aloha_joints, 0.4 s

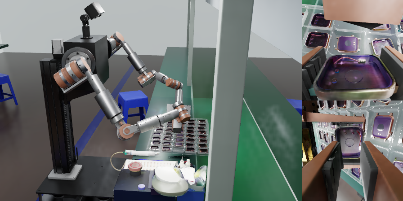R joints -58 68 71 -79 71 82 28, 503 -121 120, 0 71 -71, 0 -71 -71, 17. L joints -130 -96 142 -62 -54 53 33, 504 -88 86, 0 -71 -70, -100 -5 5, 46. Camera 517 -1776 874, -10 93 -34, 99 10 0
[-2.275, -1.682, 2.481, -1.085, -0.947, 0.927, 0.584, 0.64, -1.004, 1.186, 1.237, -1.370, 1.233, 1.434, 0.481, 0.23]

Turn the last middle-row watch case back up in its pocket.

[-2.243, -1.729, 2.387, -1.095, -0.856, 0.990, -0.166, 0.49, -1.005, 1.162, 1.248, -1.401, 1.249, 1.451, 0.496, 0.21]
